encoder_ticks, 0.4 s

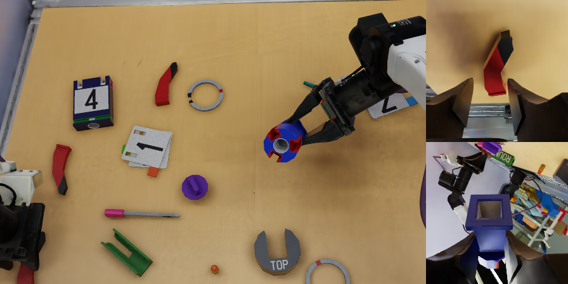R joints 16 133 112 -75 -60 51, 353 -36 147, -30 82 -49, -71 -53 -46, 31. L joints 32 88 48 -52 0 32, 162 431 25, -1 -1 -100, 1 -100 1, 47. Camera 2 -2 854, 43 12 -90, 6 -99 -10
2225,3560,3326,1192,1368,2625,31,2415,3044,2597,1459,2048,2411,47

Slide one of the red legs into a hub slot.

2225,3560,3326,1192,1368,2625,16,2414,3052,2580,1471,2046,2399,48
